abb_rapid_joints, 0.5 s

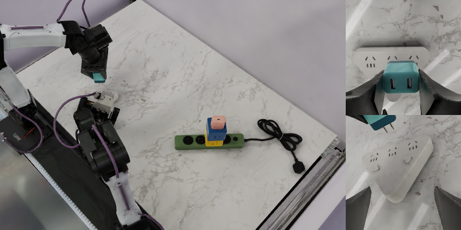R joints 73 111 46 49 31 29, 203 137 72, 72 64 -25, 55 -76 -36, 86. L joints -18 85 66 -55 -16 -58, 289 230 115, 33 18 -93, 66 -75 9, 42. Camera -149 -602 1175, 40 40 -83, 71 -70 0
T_ROB_R: MoveAbsJ [73.0,111.4,45.8,48.9,31.4,29.1], vmax, fine, tool0;
T_ROB_R: g_MoveTo 85.8;
T_ROB_L: MoveAbsJ [-18.1,85.0,65.8,-54.8,-16.2,-57.7], vmax, fine, tool0;
T_ROB_L: g_MoveTo 41.8;

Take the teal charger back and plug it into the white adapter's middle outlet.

T_ROB_R: MoveAbsJ [72.8,112.0,47.7,48.8,33.2,29.6], vmax, fine, tool0;
T_ROB_R: g_MoveTo 86.0;
T_ROB_L: MoveAbsJ [-18.4,85.6,63.7,-56.3,-19.3,-58.0], vmax, fine, tool0;
T_ROB_L: g_MoveTo 0.0;
